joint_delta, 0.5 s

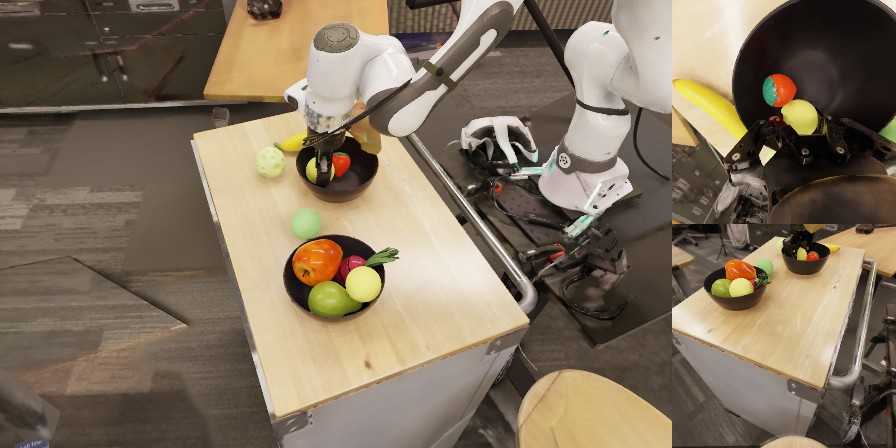R joints 15 19 -27 -118 -3 139 13, 585 -147 25, 2 -20 -98, 37 91 -18, 52. Camera 843 557 728, -25 -60 -76, -92 38 0

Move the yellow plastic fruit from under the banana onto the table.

R504475496501511481477458
